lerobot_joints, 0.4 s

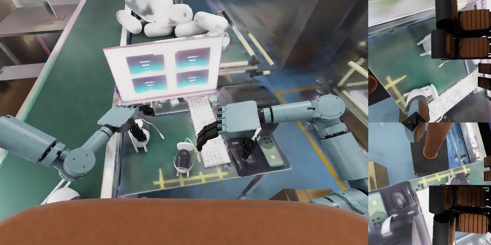R joints 137 -93 72 67 -107 76 -60, 348 -133 276, -18 -24 -95, -50 -81 30, 122, tips -78 -50 122, -115 -188 106, -89 -199 102, -14 -81 61, 5 -92 52. L joints -153 -69 -138 -98 -139 -82 39, 465 176 213, -15 -27 -95, 98 5 -17, 110, tips -78 59 117, -103 182 108, -78 194 104, -12 82 60, 8 91 52. Torso joints 191. Base. Camera 62 3 775, 62 2 -79, 1 -100 -1
{"right_j1.pos": 136.7, "right_j2.pos": -92.6, "right_j3.pos": 72.4, "right_j4.pos": 66.6, "right_j5.pos": -107.0, "right_j6.pos": 76.2, "right_j7.pos": -59.9, "right_grip.pos": 84, "right_thumb_x.pos": -77.9, "right_thumb_y.pos": -49.9, "right_thumb_z.pos": 121.7, "right_index_x.pos": -114.7, "right_index_y.pos": -187.7, "right_index_z.pos": 105.7, "right_middle_x.pos": -89.5, "right_middle_y.pos": -199.3, "right_middle_z.pos": 102.0, "right_ring_x.pos": -14.0, "right_ring_y.pos": -81.1, "right_ring_z.pos": 61.2, "right_little_x.pos": 5.5, "right_little_y.pos": -91.5, "right_little_z.pos": 52.4, "left_j1.pos": -152.6, "left_j2.pos": -69.1, "left_j3.pos": -137.5, "left_j4.pos": -98.2, "left_j5.pos": -139.1, "left_j6.pos": -82.1, "left_j7.pos": 38.6, "left_grip.pos": 75, "left_thumb_x.pos": -77.7, "left_thumb_y.pos": 59.3, "left_thumb_z.pos": 116.8, "left_index_x.pos": -102.8, "left_index_y.pos": 182.4, "left_index_z.pos": 107.9, "left_middle_x.pos": -78.0, "left_middle_y.pos": 194.2, "left_middle_z.pos": 104.4, "left_ring_x.pos": -12.1, "left_ring_y.pos": 82.1, "left_ring_z.pos": 60.3, "left_little_x.pos": 8.3, "left_little_y.pos": 91.2, "left_little_z.pos": 51.7, "t1.pos": 191.3, "forward.pos": 0.0, "left.pos": 0.0, "turn_left.pos": 0.0}

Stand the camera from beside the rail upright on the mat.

{"right_j1.pos": 136.7, "right_j2.pos": -92.6, "right_j3.pos": 72.4, "right_j4.pos": 66.6, "right_j5.pos": -107.0, "right_j6.pos": 76.2, "right_j7.pos": -59.9, "right_grip.pos": 85, "right_thumb_x.pos": -77.5, "right_thumb_y.pos": -50.7, "right_thumb_z.pos": 121.4, "right_index_x.pos": -114.2, "right_index_y.pos": -186.9, "right_index_z.pos": 106.2, "right_middle_x.pos": -89.2, "right_middle_y.pos": -198.8, "right_middle_z.pos": 102.4, "right_ring_x.pos": -14.1, "right_ring_y.pos": -81.4, "right_ring_z.pos": 61.7, "right_little_x.pos": 5.5, "right_little_y.pos": -91.7, "right_little_z.pos": 52.8, "left_j1.pos": -153.3, "left_j2.pos": -65.9, "left_j3.pos": -140.2, "left_j4.pos": -97.0, "left_j5.pos": -138.1, "left_j6.pos": -76.1, "left_j7.pos": 40.8, "left_grip.pos": 71, "left_thumb_x.pos": -77.3, "left_thumb_y.pos": 61.0, "left_thumb_z.pos": 116.0, "left_index_x.pos": -100.5, "left_index_y.pos": 178.0, "left_index_z.pos": 109.8, "left_middle_x.pos": -76.0, "left_middle_y.pos": 190.0, "left_middle_z.pos": 106.4, "left_ring_x.pos": -12.1, "left_ring_y.pos": 82.4, "left_ring_z.pos": 61.0, "left_little_x.pos": 8.3, "left_little_y.pos": 91.3, "left_little_z.pos": 51.9, "t1.pos": 191.3, "forward.pos": 0.0, "left.pos": 0.0, "turn_left.pos": 0.0}
